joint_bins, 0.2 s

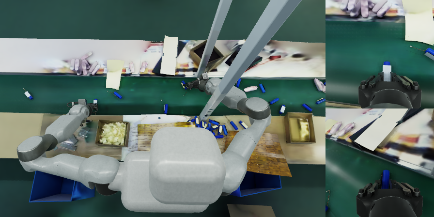R joints 11 52 -87 62 101 -16 -15, 627 -130 -2, 36 52 -78, 52 -80 -29, 25. L joints 12 -15 61 -83 -94 17 -13, 469 499 -2, 52 4 -85, 7 -100 0, 19. Camera 16 6 1336, 30 1 -95, 2 -100 -1

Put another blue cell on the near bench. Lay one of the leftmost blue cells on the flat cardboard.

139 119 129 144 130 120 134 20 122 138 124 116 126 138 125 22
